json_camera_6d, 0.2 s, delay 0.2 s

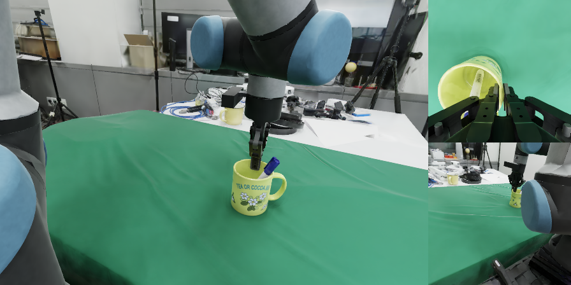R 97 43 528, -4 90 42, 31 -39 86, 6. Camera 352, 4 -91 -42
{"arm": {"position": [0.097, 0.043, 0.528], "rotation": [-0.949, -0.164, 0.269, 0.313, -0.393, 0.865], "gripper": 0.006}}

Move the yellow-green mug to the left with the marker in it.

{"arm": {"position": [0.097, 0.024, 0.518], "rotation": [-0.949, -0.165, 0.269, 0.313, -0.392, 0.865], "gripper": 0.000}}
